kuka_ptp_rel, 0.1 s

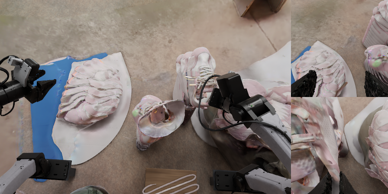R joints 29 76 64 -51 12 40, 295 -275 532, 50 4 -87, -20 -97 -16, 11. L joints 4 57 66 -49 34 22, 279 327 657, 67 -51 -54, -58 -81 5, 56. Camera -22 -20 1319, 36 2 -93, 6 -100 0

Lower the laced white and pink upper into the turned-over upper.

R: PTP_REL {A1 -1.29, A2 -1.12, A3 -0.42, A4 -0.01, A5 -4.70, A6 -2.40}
R: GRIP(0.0)
L: PTP_REL {A1 -0.93, A2 -0.52, A3 -2.54, A4 4.58, A5 2.37, A6 0.19}
L: GRIP(47.0)
